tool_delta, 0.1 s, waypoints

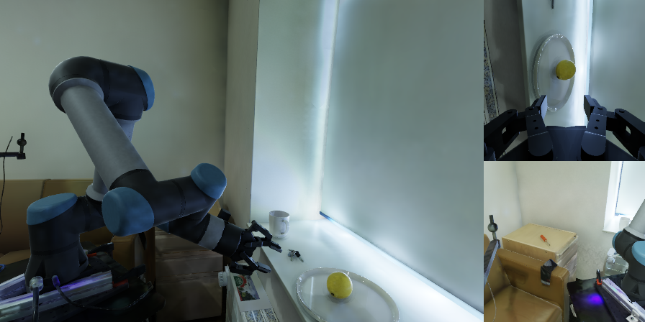R 78 326 571, 86 47 18, 46 -88 10, 50. Camera 549, 0 13 99, 100 -2 0

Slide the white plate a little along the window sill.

done
